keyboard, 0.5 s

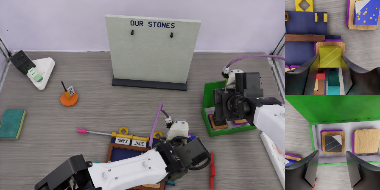R 282 778 429, -8 82 57, 99 1 12, 51. L 97 822 278, 8 82 57, 99 -2 -11, 40. Camera 861, 0 84 54, 100 -1 0

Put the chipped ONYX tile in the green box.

R> f2 L> a11 r1 w2 x40
